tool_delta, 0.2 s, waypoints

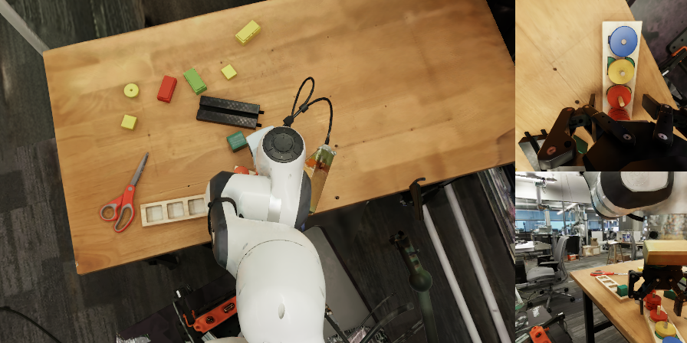R 37 1092 248, 0 100 1, -34 1 -94, 72. Camera 1118, 0 97 26, 100 0 0

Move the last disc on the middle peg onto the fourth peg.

R500500500499501499459
